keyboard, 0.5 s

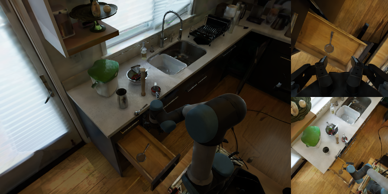R 62 1041 647, -1 100 -1, 96 0 -28, 60. Camera 1079, 0 73 69, 100 0 0

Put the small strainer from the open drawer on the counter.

> a37 f125 w25 e8
